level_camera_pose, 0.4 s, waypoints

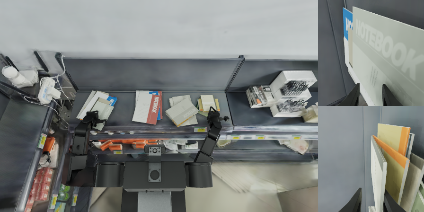R 406 1173 655, -2 20 98, 0 98 -20, 26. L -405 1169 607, 12 57 81, -11 82 -56, 29. Camera 1238, 2 87 50, 100 -3 0
R602793414498520598500598480026 L399792402512557581489582444029

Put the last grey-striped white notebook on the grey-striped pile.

R602791414499544590500590456026 L397788390514547587492588454030
